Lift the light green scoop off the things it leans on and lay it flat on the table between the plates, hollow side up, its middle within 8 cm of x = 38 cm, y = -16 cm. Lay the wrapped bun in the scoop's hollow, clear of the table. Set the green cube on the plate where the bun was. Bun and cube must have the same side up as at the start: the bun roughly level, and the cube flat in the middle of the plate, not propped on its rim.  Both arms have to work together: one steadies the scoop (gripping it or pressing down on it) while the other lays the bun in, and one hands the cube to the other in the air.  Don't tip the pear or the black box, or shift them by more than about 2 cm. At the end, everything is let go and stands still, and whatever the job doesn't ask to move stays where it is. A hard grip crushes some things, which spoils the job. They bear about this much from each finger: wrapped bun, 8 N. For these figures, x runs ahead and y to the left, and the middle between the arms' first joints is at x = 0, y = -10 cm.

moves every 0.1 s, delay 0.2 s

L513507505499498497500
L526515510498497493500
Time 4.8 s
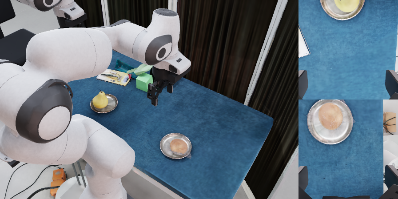C544 R513680439499600497437497423085e440594349 L416676521502600502437503422085e341594426

L546527517496494488500
L561538522494493485500
L571547526492491484500
L577552529491491483500
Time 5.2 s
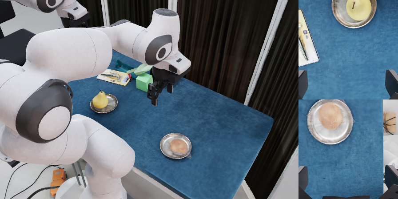C544 R513680439499600497437497423085e440594349 L423678524510599502440508420085e344592431

L579552531491491483500
L581551534492491482500
L578549535492492483500
L575548535493492484500
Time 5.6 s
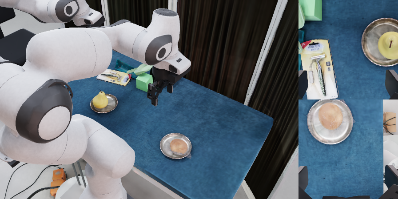C544 R513680439499600497437497423085e440594349 L445691531531595497450513414085e356586448

L564541532495494487500
L554535529497495490500
L536524521499497494500
L521513515500499497500
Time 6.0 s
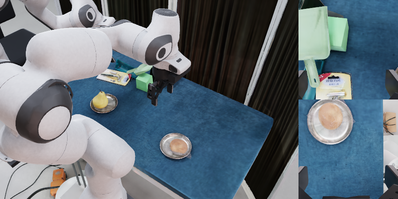C544 R513680439499600497437497423085e440594349 L465703538547588493461514409085e373586465

L511506509
L505501505
L503501503
L502502502
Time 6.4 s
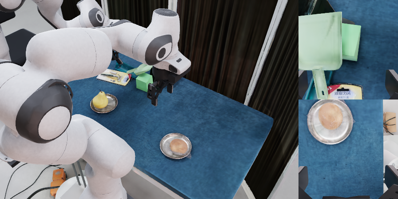C544 R513680439499600497437497423085e440594349 L471707542550586493463514408085e381589471

L502502501
L502502500
L502502500
L501502501
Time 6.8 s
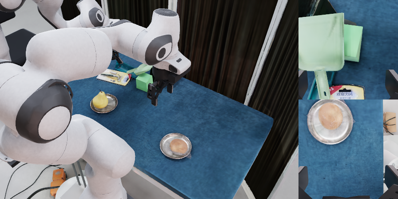C544 R513680439499600497437497423085e440594349 L472707542551586493463515408085e381589471

hold
hold
hold
hold
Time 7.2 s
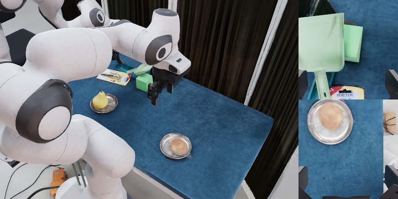C544 R513680439499600497437497423085e440594349 L472708543551586493462515409085e382589471

hold
L504506500500499499460
L508513500500499499460
L511520500500499499460
L514524500500500499460
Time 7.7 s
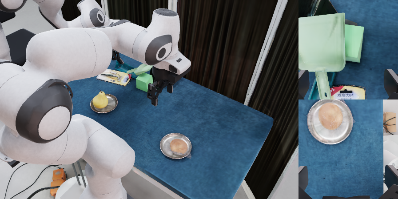C544 R513680439499600497437497423085e440594349 L472708543551586494463515408077e383589472

L516525500500500499462
L516524501500500499471
L519527501500500499480
L521530500500500499489
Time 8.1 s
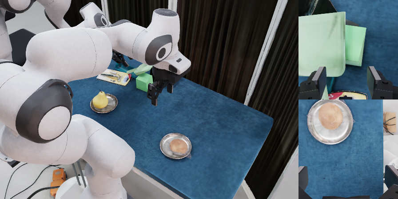C544 R513680439499600497437497423085e440594349 L475713543552585494464516408046e387591474

L522531500
L522531500
L519526500
L517522501
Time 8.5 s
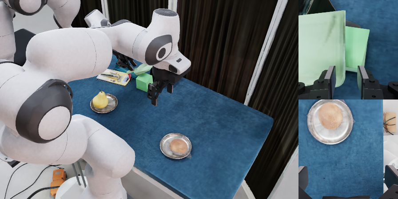C544 R513680439499600497437497423085e440594349 L480723542553584494464516408025e394595478

L513513501
L509506502
L506501501
L504499501
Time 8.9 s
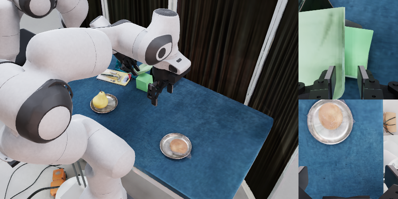C544 R513680439499600497437497423085e440594349 L484729542553585494464516408025e400598481

L502498500
L502499499
hold
hold
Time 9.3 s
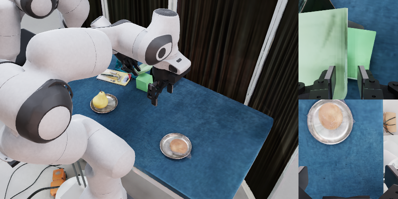C544 R513680439499600497437497423085e440594349 L485730542553585494464516408025e401599482

hold
hold
L499499502
hold
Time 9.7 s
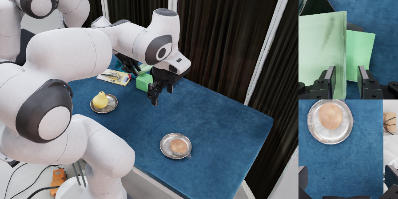C544 R513680439499600497437497423085e440594349 L486729542553584494464516408025e401599482

L500499500500500500475
L500500499500500500475
L500500499500500500478
L500500499500500500487
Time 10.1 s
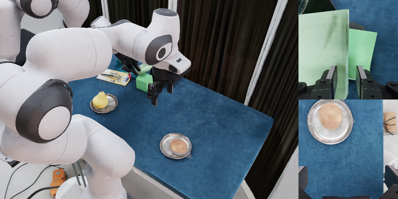C544 R513680439499600497437497423085e440594349 L485729542553584494465516408018e401599482

hold
hold
hold
hold
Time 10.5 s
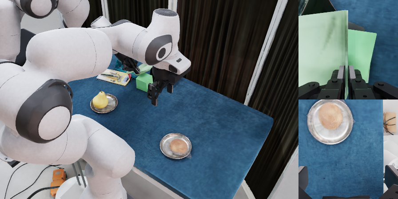C544 R513680439499600497437497423085e440594349 L486729542554584494464516408004e400599482

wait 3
L498494496
L496488493
L494480488
L491473483
L489467479
L487463476
L488471479
L489480484
